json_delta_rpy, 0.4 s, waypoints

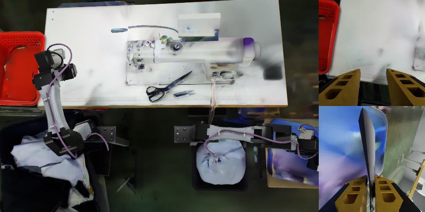R -70 -825 178, -12 -65 -75, -13 -74 66, 9. L 269 327 519, 45 7 -89, 17 -99 1, 43. Camera -122 -200 1679, 19 9 -98, 1 -100 -9

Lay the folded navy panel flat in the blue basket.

{"right": {"position": {"x": 8.4, "y": 48.1, "z": -68.9}, "rotation": {"roll": 1.0, "pitch": -0.3, "yaw": 0.1}, "grip": 0.00}, "left": {"position": {"x": 0.2, "y": 0.0, "z": 0.1}, "rotation": {"roll": 0.0, "pitch": -0.1, "yaw": 0.0}, "grip": 0.45}}
